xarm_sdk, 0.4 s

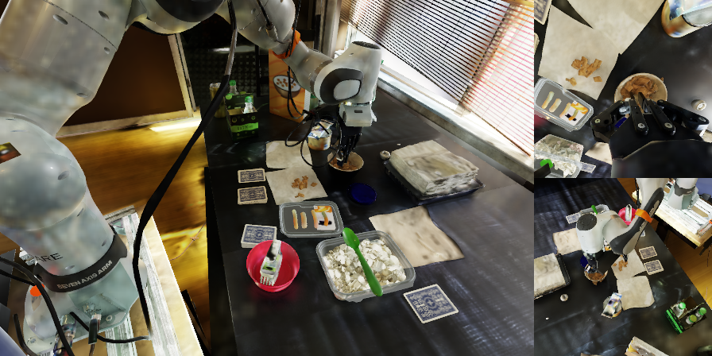R 699 33 65, -1 1 -100, 99 16 0, 15. Camera 143 -413 572, 40 65 -65, 84 -54 -2
arm.set_servo_cartesian([699.0, 33.3, 64.8, -179.8, -0.9, 99.4])
arm.set_gripper_position(146)

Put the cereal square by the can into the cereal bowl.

arm.set_servo_cartesian([700.1, 31.9, 70.7, -179.8, 0.2, 100.5])
arm.set_gripper_position(139)
